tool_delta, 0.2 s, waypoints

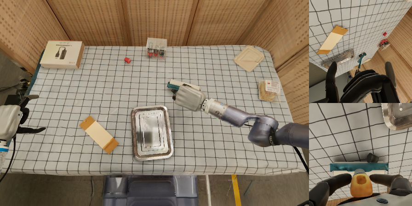R 145 604 291, 7 90 43, -97 -4 24, 27, tips -2 96 115, -16 121 140, -25 79 102, -36 78 79, -53 79 71. L -406 533 185, 68 58 44, -15 -48 86, 101, tips 44 65 135, 55 155 135, 54 77 86, 61 79 67, 72 81 52. Camera 732, 2 92 40, 100 -2 0

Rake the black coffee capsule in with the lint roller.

R502497477499500497485t500500500i500501500
